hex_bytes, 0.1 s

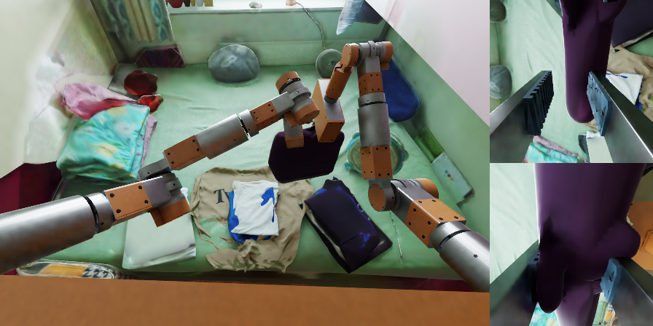R 225 547 531, 0 99 13, 0 13 -99, 31. L 147 512 526, 23 86 45, 7 45 -89, 31. Base. Camera 1022, 0 79 61, 100 1 0

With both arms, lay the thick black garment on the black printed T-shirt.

800800800800800800FFF80C8037068008008009A1800800800
